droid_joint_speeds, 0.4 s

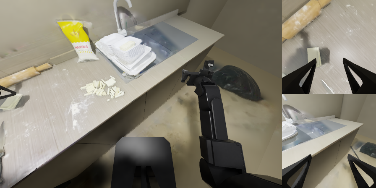R joints -1 9 -5 -106 -10 2 33, 587 -268 82, 96 -1 -26, -1 -100 0, 99. L joints 35 -91 -66 65 90 -28 -33, 433 671 93, 44 -2 -90, -3 -100 1, 74. Torso joints 14. Base. Camera 218 25 461, 50 0 -87, 0 -100 0

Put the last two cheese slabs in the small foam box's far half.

[0.00, 0.00, 0.00, 0.00, 0.00, 0.00, 0.00, 0.01, -0.06, 0.13, -0.08, -0.73, 0.04, -0.39, 0.10, 0.26, 0.000, 0.000, 0.000, 0.002]
